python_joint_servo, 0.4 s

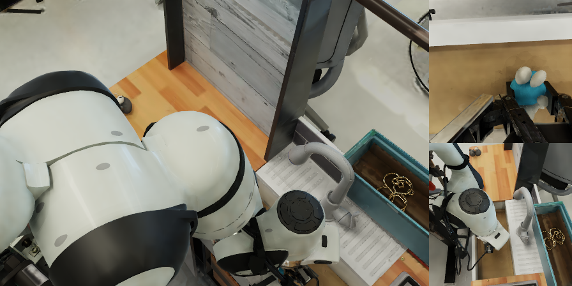R joints -9 72 -3 -95 16 170 -27, 574 -136 47, 5 0 -100, -2 100 -1, 37. Camera 306 -251 1033, 30 38 -87, 79 -61 0
arm.servo_j([-0.164, 1.261, -0.045, -1.666, 0.275, 2.974, -0.464])
arm.gripper.move(0.037)

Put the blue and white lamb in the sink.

arm.servo_j([-0.163, 1.266, -0.044, -1.659, 0.272, 2.968, -0.464])
arm.gripper.move(0.000)
